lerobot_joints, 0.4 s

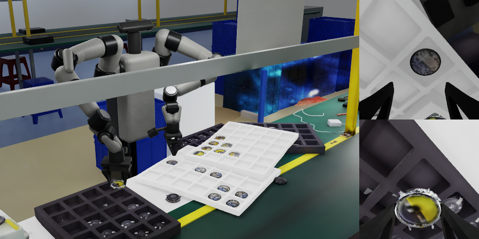R joints -69 74 -88 -91 -25 -29 -47, 385 -362 97, -1 0 -100, 72 69 0, 52. L joints -64 31 -97 -130 -13 62 -55, 291 -6 83, 0 -1 -100, -85 53 0, 60. Torso joints 669. Base. Camera 1524 -1108 833, -69 64 -34, 68 73 0
{"right_j1.pos": -69.3, "right_j2.pos": 73.9, "right_j3.pos": -87.7, "right_j4.pos": -90.8, "right_j5.pos": -25.2, "right_j6.pos": -28.7, "right_j7.pos": -47.5, "right_grip.pos": 58, "left_j1.pos": -63.6, "left_j2.pos": 31.3, "left_j3.pos": -96.8, "left_j4.pos": -129.9, "left_j5.pos": -12.7, "left_j6.pos": 62.2, "left_j7.pos": -55.0, "left_grip.pos": 66, "t1.pos": 669.3, "forward.pos": 0.0, "left.pos": 0.0, "turn_left.pos": 0.0}

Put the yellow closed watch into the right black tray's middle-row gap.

{"right_j1.pos": -66.4, "right_j2.pos": 72.0, "right_j3.pos": -87.7, "right_j4.pos": -89.2, "right_j5.pos": -26.7, "right_j6.pos": -27.8, "right_j7.pos": -45.4, "right_grip.pos": 52, "left_j1.pos": -60.7, "left_j2.pos": 29.8, "left_j3.pos": -97.8, "left_j4.pos": -126.8, "left_j5.pos": -13.7, "left_j6.pos": 62.3, "left_j7.pos": -53.6, "left_grip.pos": 67, "t1.pos": 669.3, "forward.pos": 0.0, "left.pos": 0.0, "turn_left.pos": 0.0}
